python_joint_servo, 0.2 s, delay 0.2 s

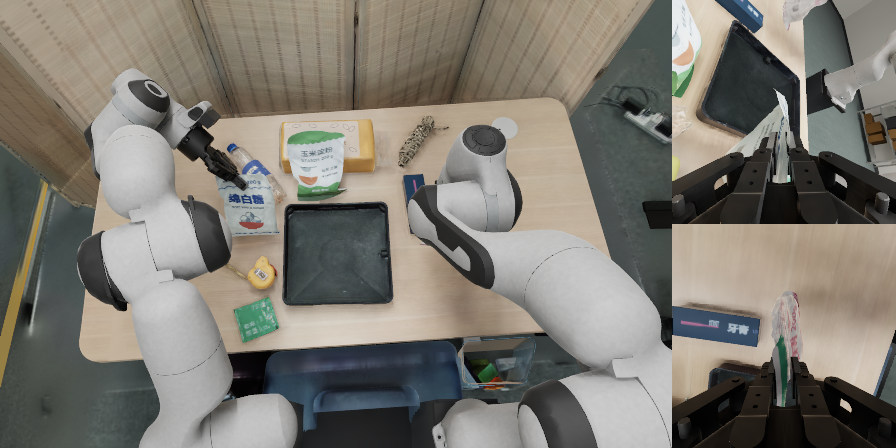R joints 5 -10 4 -143 1 134 39, 446 -180 213, 0 1 -100, -97 -24 0, 12. L joints 13 42 8 -78 -36 68 44, 545 285 210, -49 -71 -51, -65 -8 75, 8. Camera 34 48 1194, 38 1 -93, 0 -100 -1
right.servo_j([0.084, -0.167, 0.070, -2.501, 0.022, 2.331, 0.684])
right.gripper.move(0.012)
left.servo_j([0.225, 0.738, 0.143, -1.368, -0.637, 1.187, 0.772])
left.gripper.move(0.008)

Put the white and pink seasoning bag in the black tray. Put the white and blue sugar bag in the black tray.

right.servo_j([0.156, -0.104, 0.103, -2.438, 0.018, 2.332, 0.421])
right.gripper.move(0.000)
left.servo_j([0.134, 0.624, 0.108, -1.550, -0.681, 1.310, 0.727])
left.gripper.move(0.000)
